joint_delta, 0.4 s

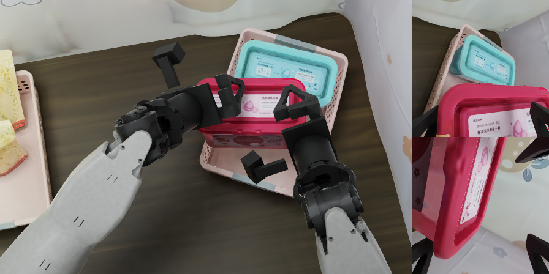R joints 17 -7 14 136 102 -1 62, 464 -143 254, 85 2 -53, 51 26 82, 90. L joints 18 30 -39 -117 107 32 -52, 523 -23 222, 48 -59 -65, -11 -77 63, 90. Camera 153 44 1257, 28 -4 -96, -13 -99 0

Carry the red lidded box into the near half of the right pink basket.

R545506493509503468448499 L529493447503531501533499
